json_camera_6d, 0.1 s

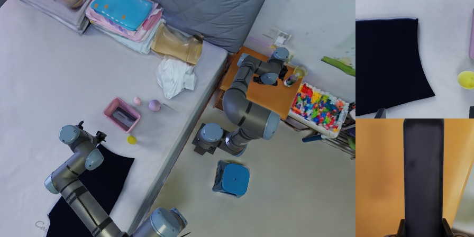R 541 -253 1424, 0 27 96, -21 94 -26, 39. L -413 152 1133, 3 30 95, 58 -78 22, 87. Camera 1445, 0 -27 -96
{"right": {"position": [0.541, -0.253, 1.424], "rotation": [0.978, 0.199, -0.057, -0.207, 0.942, -0.263], "gripper": 0.039}, "left": {"position": [-0.413, 0.152, 1.133], "rotation": [-0.813, -0.548, 0.197, 0.581, -0.782, 0.224], "gripper": 0.087}}

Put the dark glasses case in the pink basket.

{"right": {"position": [0.509, -0.284, 1.433], "rotation": [0.996, 0.084, -0.024, -0.087, 0.959, -0.268], "gripper": 0.000}, "left": {"position": [-0.413, 0.152, 1.133], "rotation": [-0.813, -0.548, 0.197, 0.581, -0.782, 0.224], "gripper": 0.088}}
